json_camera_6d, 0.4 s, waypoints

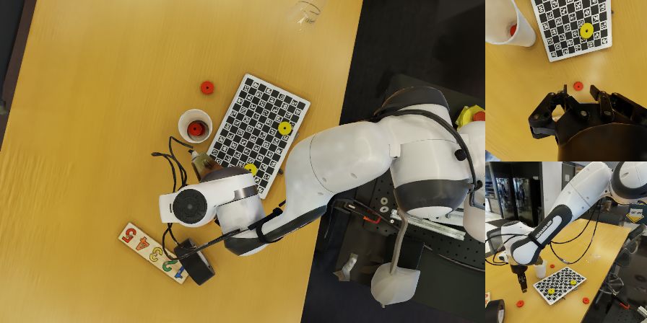R -94 111 1370, 3 6 100, 77 64 -6, 56. Camera 1473, 0 -7 -100
{"arm": {"position": [-0.094, 0.111, 1.370], "rotation": [0.639, -0.769, 0.029, 0.769, 0.637, -0.062], "gripper": 0.056}}

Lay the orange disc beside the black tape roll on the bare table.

{"arm": {"position": [-0.099, 0.149, 1.422], "rotation": [0.646, -0.761, 0.052, 0.763, 0.644, -0.049], "gripper": 0.056}}
